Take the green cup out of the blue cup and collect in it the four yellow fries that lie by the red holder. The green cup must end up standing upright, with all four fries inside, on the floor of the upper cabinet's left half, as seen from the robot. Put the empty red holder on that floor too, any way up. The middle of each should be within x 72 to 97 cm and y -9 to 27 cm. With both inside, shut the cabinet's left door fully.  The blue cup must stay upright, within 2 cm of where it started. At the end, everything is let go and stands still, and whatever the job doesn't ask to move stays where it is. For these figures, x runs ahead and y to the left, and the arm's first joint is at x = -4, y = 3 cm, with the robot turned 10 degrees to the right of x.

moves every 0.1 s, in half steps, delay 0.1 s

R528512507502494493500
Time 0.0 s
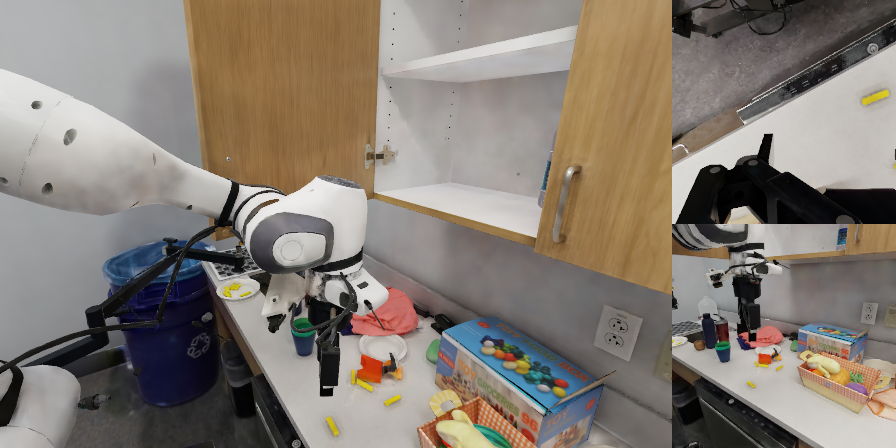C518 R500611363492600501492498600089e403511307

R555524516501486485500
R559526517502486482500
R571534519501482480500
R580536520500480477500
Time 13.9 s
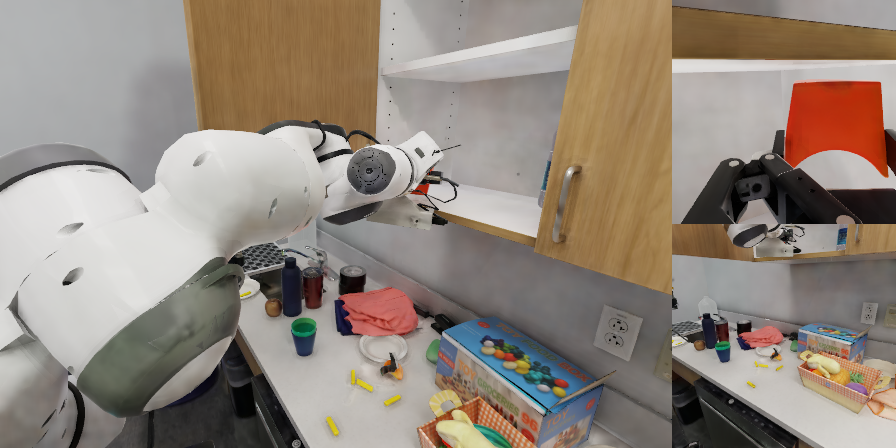C518 R553534447540516590409498541073e464529301

R527464528
R523462523
R521462518
R519462517
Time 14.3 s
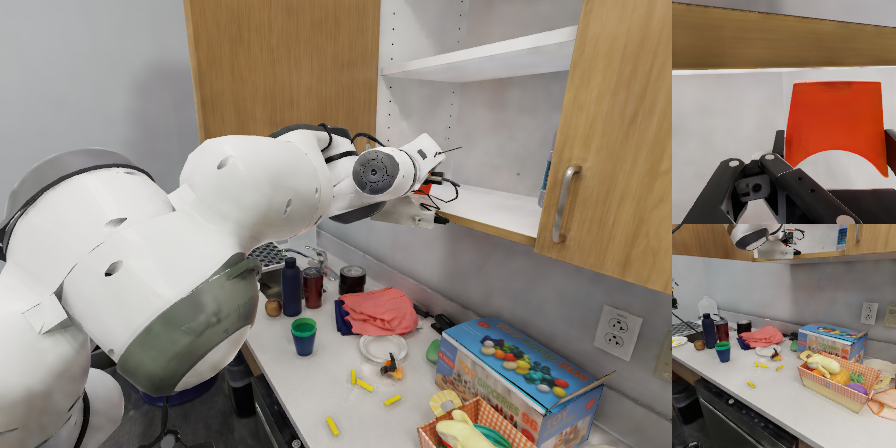C518 R556534452541516590409498541073e466530307

R519464517
R517466517
R516464513
R514464508
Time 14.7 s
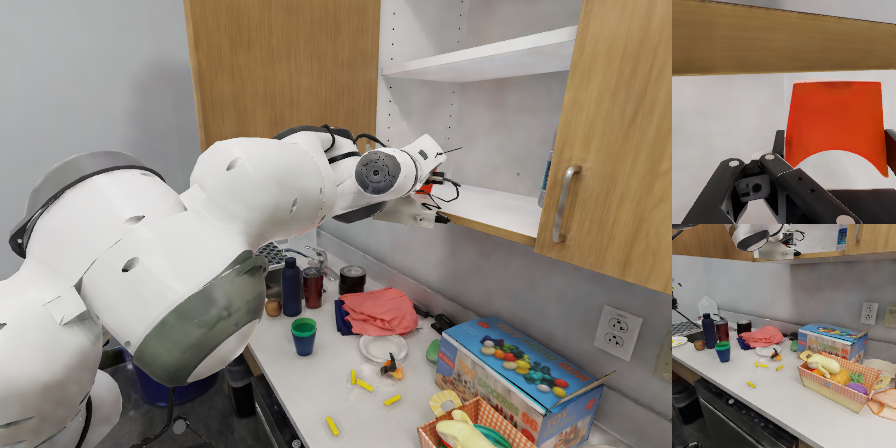C518 R557535454541516590409498542073e467530309

R511462502
R510462498
R508464499
R508464499
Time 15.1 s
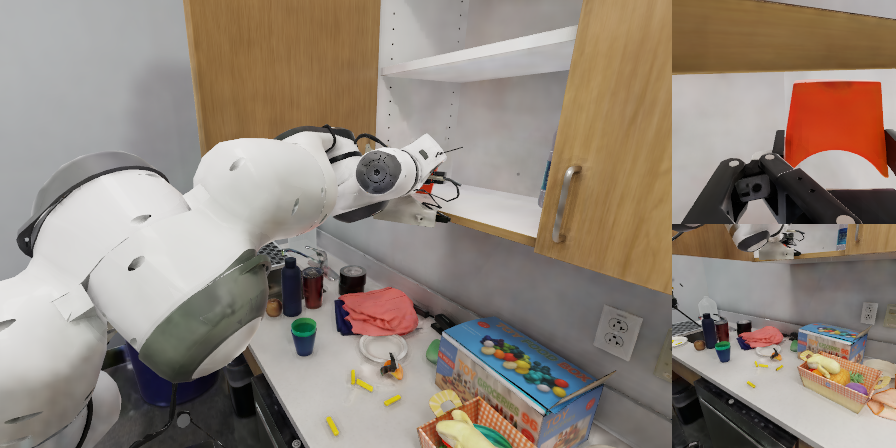C518 R558534455541516590409498542073e467530311

R506470500
R503480501
R499492503
hold
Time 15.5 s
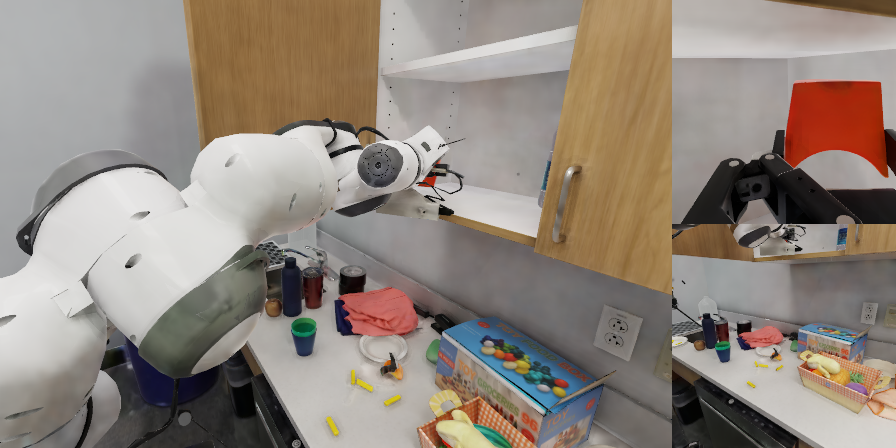C518 R559530455542514590409500542073e467530311

R498506501
R498506501
R500504500
hold
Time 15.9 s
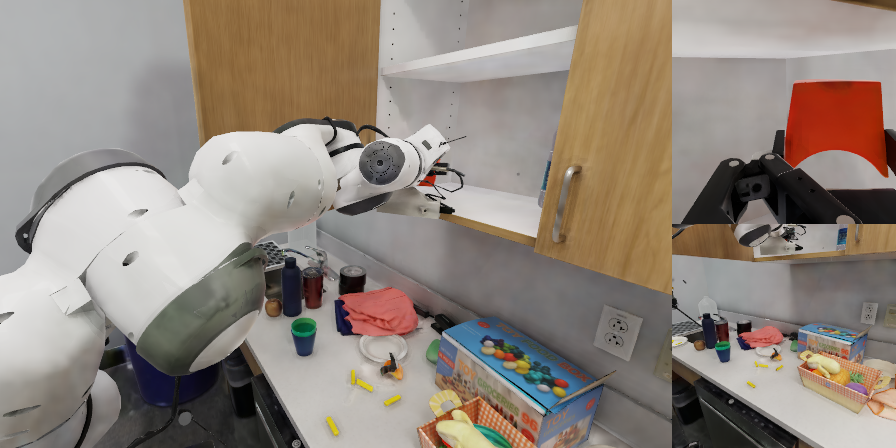C518 R559530455541515590409500542072e466530311

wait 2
R498514501
R498524501
R498534501
R498542501503500501490
R499538498
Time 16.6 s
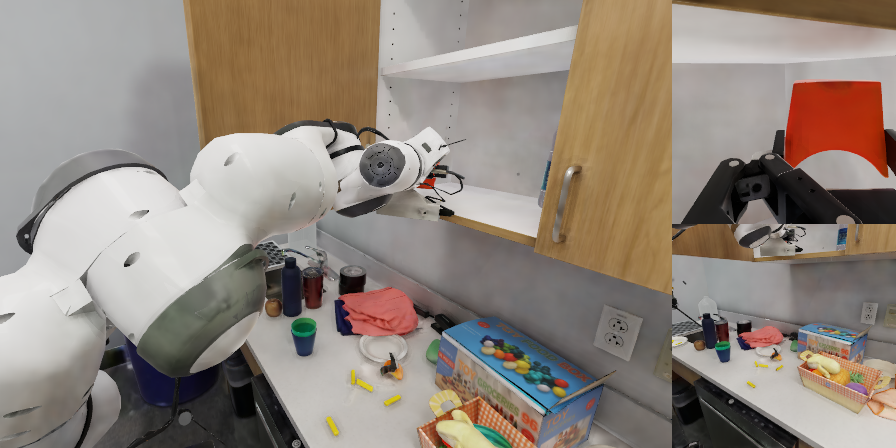C518 R558532455541516590409500541072e467530311

R501532497
R501518496
R499508496
R495504498
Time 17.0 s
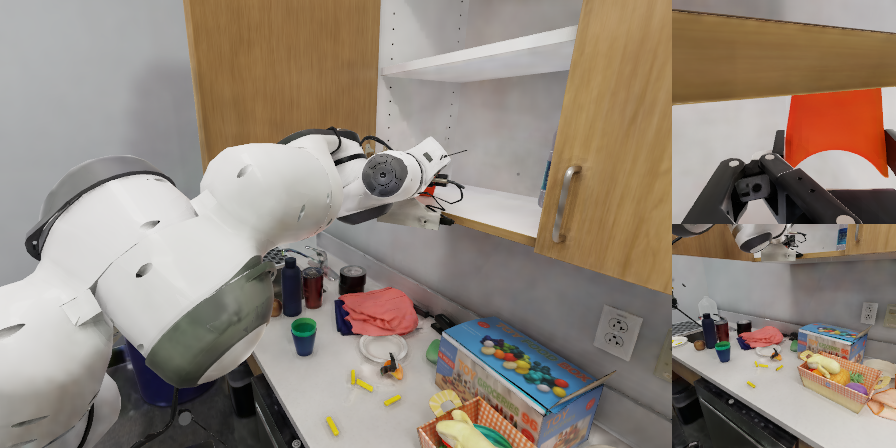C518 R559536455540516590409498541073e468532310

R495504498
R495504498
R495504498
R496504499504500499516
R497504497502500499516
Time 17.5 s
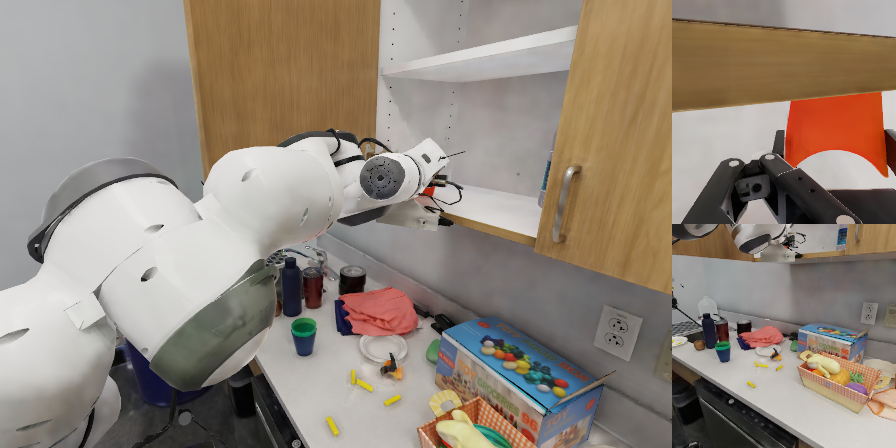C518 R559536455541515590409499542072e469532310

R501504496500500500516
R501502496500500500510
R501496497
R500494500
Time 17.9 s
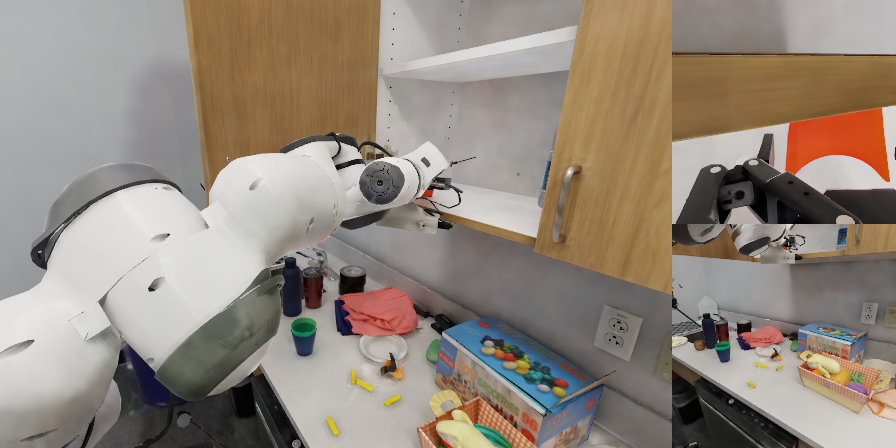C518 R559538455541515590409499541088e470533309

R500496500
hold
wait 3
R492492477
R482488456
